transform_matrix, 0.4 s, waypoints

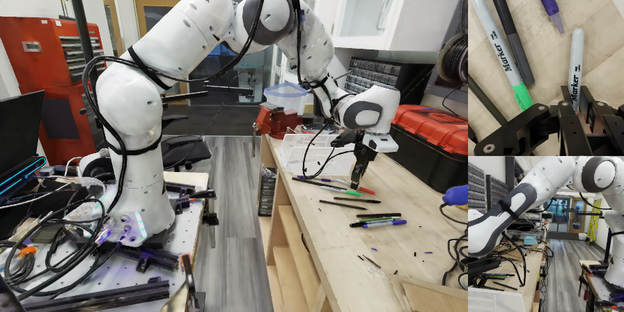R 677 189 13, -1 1 -100, 66 75 0, 16. Camera 209 -485 469, 3 89 -45, 100 -2 2
matrix: -0.750 0.661 -0.007 0.677 0.661 0.750 0.005 0.189 0.009 -0.001 -1.000 0.013; gripper: 0.016

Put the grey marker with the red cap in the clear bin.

matrix: -0.755 0.656 -0.008 0.676 0.656 0.755 0.004 0.189 0.009 -0.002 -1.000 0.037; gripper: 0.000
